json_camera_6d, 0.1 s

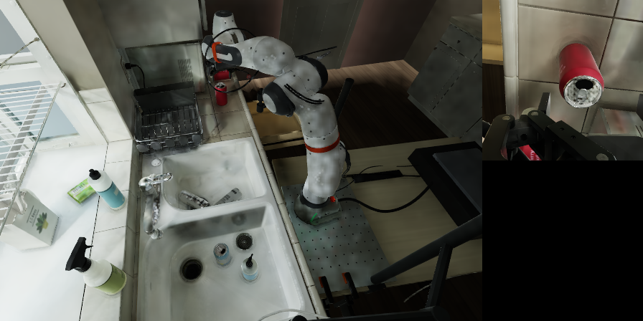R -102 -427 1256, -8 47 88, -95 24 -22, 88. Camera 900, 0 -62 -78
{"arm": {"position": [-0.102, -0.427, 1.256], "rotation": [0.314, 0.850, -0.423, -0.946, 0.240, -0.219], "gripper": 0.088}}

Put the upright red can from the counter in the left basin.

{"arm": {"position": [-0.108, -0.432, 1.261], "rotation": [0.315, 0.847, -0.428, -0.947, 0.253, -0.198], "gripper": 0.088}}
